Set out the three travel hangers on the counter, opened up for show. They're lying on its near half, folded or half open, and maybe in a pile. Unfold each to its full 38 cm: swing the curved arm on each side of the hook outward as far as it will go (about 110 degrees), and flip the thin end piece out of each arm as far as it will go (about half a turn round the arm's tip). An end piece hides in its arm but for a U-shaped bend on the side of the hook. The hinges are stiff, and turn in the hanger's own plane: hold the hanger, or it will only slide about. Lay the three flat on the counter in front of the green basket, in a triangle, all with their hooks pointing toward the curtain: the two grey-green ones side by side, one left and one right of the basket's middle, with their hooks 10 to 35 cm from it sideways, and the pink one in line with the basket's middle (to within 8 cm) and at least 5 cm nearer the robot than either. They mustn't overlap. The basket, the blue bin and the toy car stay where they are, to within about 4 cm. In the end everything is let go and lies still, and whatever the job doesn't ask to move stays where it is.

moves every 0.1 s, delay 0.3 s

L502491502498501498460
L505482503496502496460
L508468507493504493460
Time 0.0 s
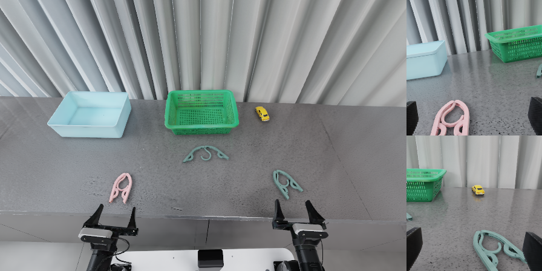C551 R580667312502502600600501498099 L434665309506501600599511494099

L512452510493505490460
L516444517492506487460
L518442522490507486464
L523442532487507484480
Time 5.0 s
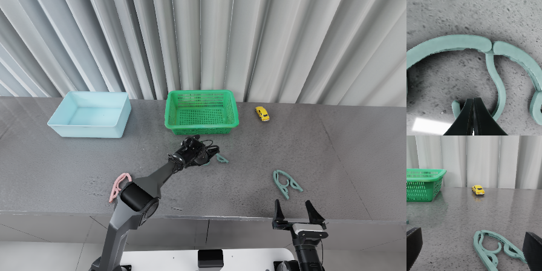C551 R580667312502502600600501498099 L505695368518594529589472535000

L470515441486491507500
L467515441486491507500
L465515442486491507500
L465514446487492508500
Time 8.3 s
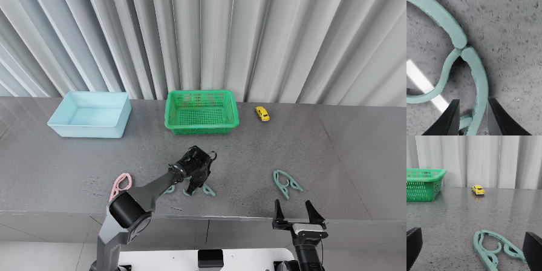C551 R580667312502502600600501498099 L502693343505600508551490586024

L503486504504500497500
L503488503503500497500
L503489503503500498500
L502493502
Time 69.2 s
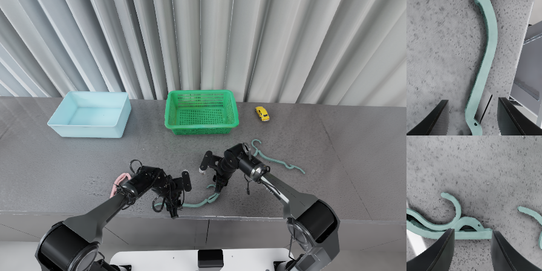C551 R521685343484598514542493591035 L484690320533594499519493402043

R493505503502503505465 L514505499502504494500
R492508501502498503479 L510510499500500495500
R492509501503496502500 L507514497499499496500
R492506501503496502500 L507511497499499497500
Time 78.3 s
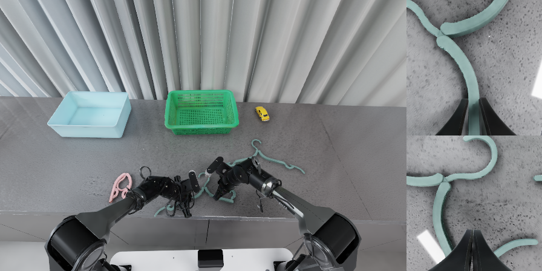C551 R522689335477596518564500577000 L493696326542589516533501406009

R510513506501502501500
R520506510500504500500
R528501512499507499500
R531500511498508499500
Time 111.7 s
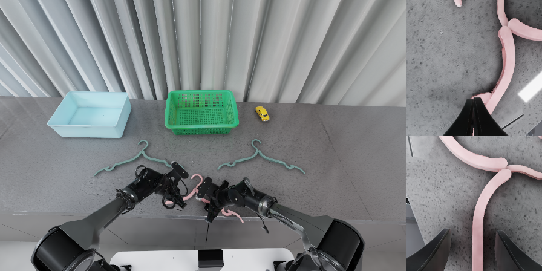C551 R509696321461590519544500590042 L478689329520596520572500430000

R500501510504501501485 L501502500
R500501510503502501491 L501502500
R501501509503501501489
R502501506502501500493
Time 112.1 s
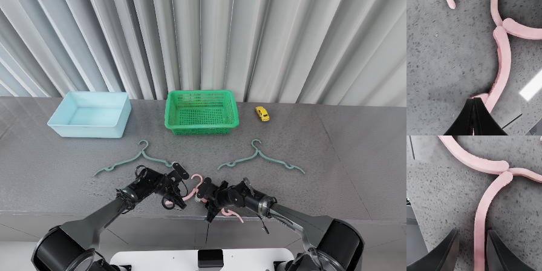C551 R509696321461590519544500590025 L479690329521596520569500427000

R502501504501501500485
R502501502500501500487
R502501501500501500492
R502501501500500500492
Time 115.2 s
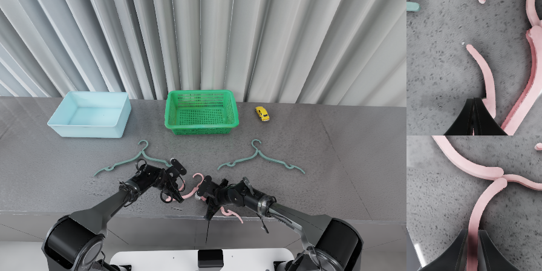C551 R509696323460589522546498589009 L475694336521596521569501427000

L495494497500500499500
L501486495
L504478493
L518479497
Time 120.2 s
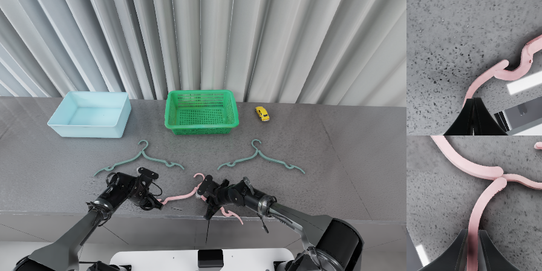C551 R510695324461589522549500587009 L451686320505598517593502463000

R510497520502483500492 L461458504546480492500
R502501506502487500492 L469463507540485492500
R496502496501490500492 L480475511528492495500
R494503494501492500492 L489486513520497498500
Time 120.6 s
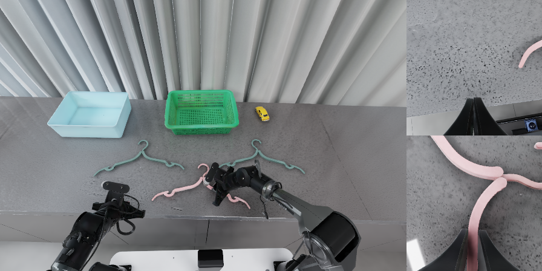C551 R516693336459589519540499591009 L436674314501581559599506491000

R495503495501493501492 L494491514514499500500
R495502495501494501492 L494492515512499501500
R495500495501494501492 L494487515511498502500
R496500494500494500492 L494483515511498502500
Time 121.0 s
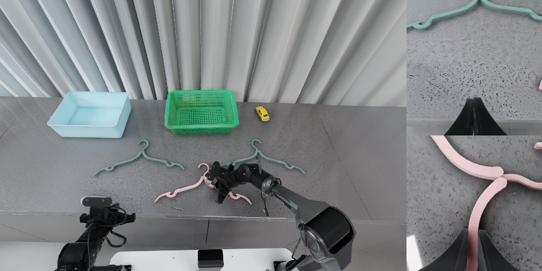C551 R517695337459590517536499593009 L430673312499566575600500502000

R496500493500494500492 L494481515510498501500
R496500493500494499492 L494480515510498502500
R497500493500494499492 L494480515509499502500
R496500493500494500492 L494480515509498501500
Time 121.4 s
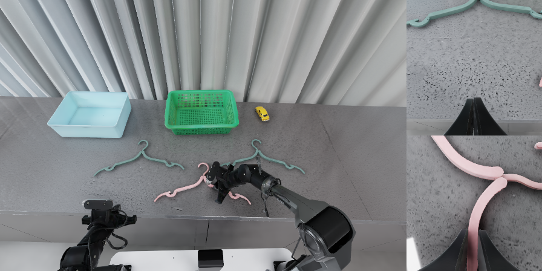C551 R517696338458589518536499593009 L430675312500564577600499501000

R497500493500494500492 L494482514508498502500
R497500494500495499492 L496485511507499501500
R498500495 L498489508505499501500
R499500495 L499494504
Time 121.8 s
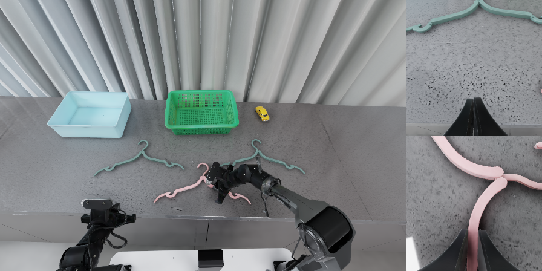C551 R517696338457589518535498594009 L430674313499562579600500502000

R500500496 L499497502
R500500497
R500500498
hold
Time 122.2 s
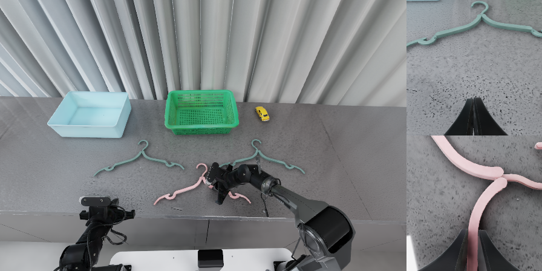C551 R516696337457589517532497595009 L429671316497558582600501503000

hold
hold
hold
R500499500500501501522
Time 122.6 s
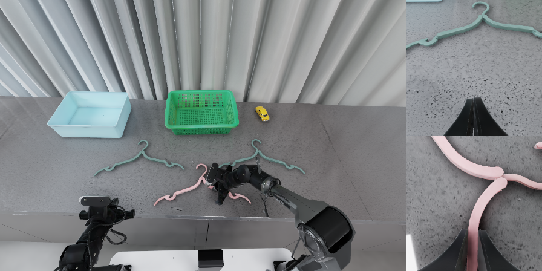C551 R516696337457589517531497595009 L429671316497558582600501503000

R500499500500501501522
R500499500500500501516
hold
hold
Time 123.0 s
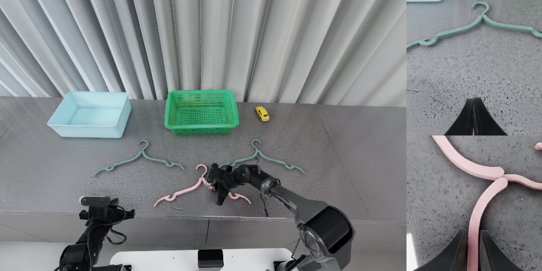C551 R516696336458589516531498595021 L429671316497558582600501503000

hold
hold
R501491502
R501482502
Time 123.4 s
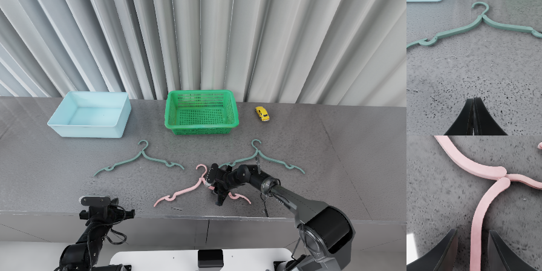C551 R516696336457589515531499595029 L429671316497558582600501503000

R500471501
R500460503
R509461502504507500500
R519466499505512499500
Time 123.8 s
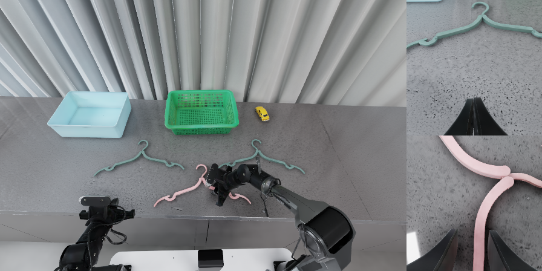C551 R516695335457590513530501595029 L429671316497558582600501503000

R539471494507524498500
R556475489509534498500
R574478486514545501500
R583477488519551505500
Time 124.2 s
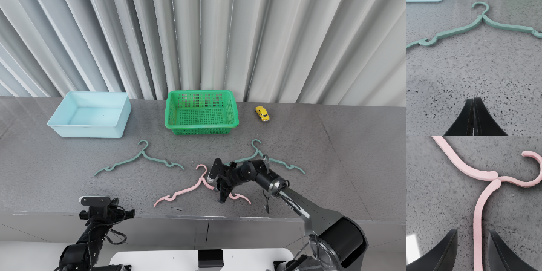C551 R519684333459589518537498593029 L429671316497558582600501503000

R588478490524552510500
R589478491527551513500
R581480494529544515500
R573480496529538516500
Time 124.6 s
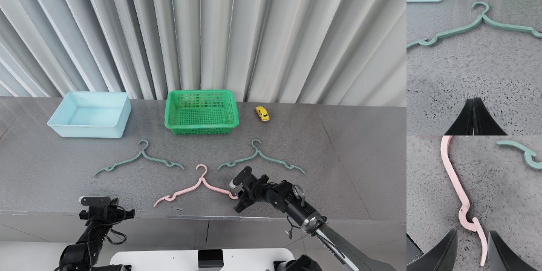C551 R543678324475586544576490564029 L429671316497558582600501503000

R553482501525526513500
R538483504521517509500
R518484509515507504500
R509485512510502500500
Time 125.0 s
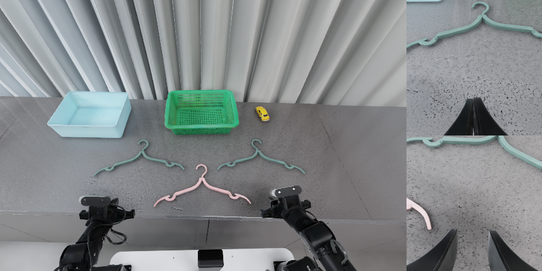C551 R571675317493569572599495514029 L429671316497558582600501503000

R505486514508500497500
R506487514507501497500
R505487514506501498500
R505487514506501498500
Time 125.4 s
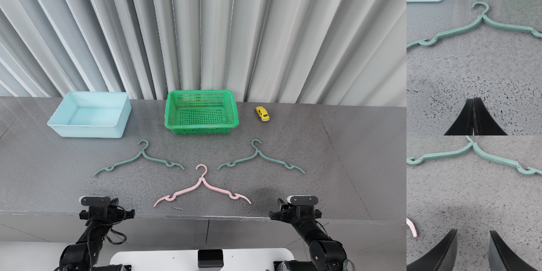C551 R576674315495561579600502505029 L429671316497558582600501503000

R505488512505501498500
R504489510505501499500
R502492507504501499500
R501495504
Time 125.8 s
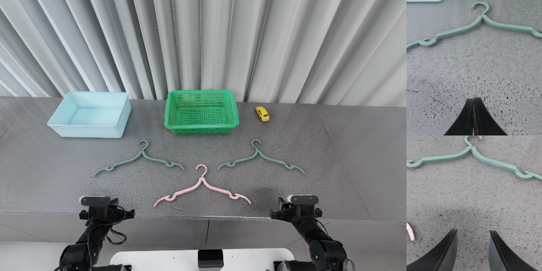C551 R577673317496559580600501505029 L429671316497558582600501503000

R500498501
hold
hold
hold
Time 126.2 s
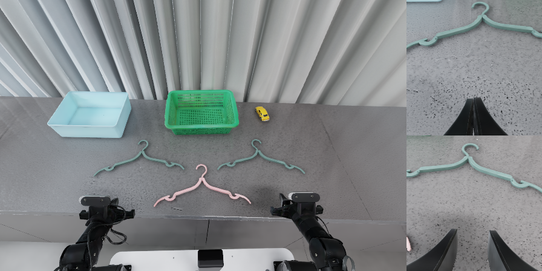C551 R577671319497556583600500504029 L429671316497558582600501503000

hold
hold
hold
hold
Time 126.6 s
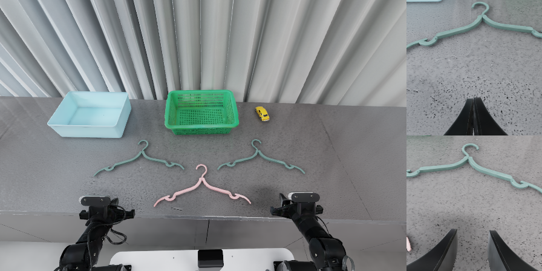C551 R577671319497556583600499504029 L429671316497558582600501503000

hold
hold
hold
hold
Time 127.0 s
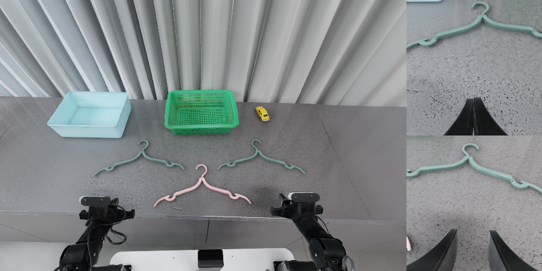C551 R577671319497556583600499504029 L429671316497558582600501503000

hold
hold
hold
hold
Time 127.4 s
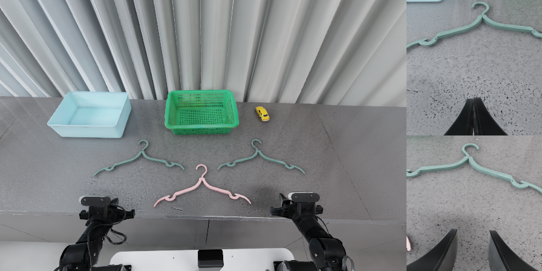C551 R577671319497556583600499504029 L429671316497558582600501503000

done
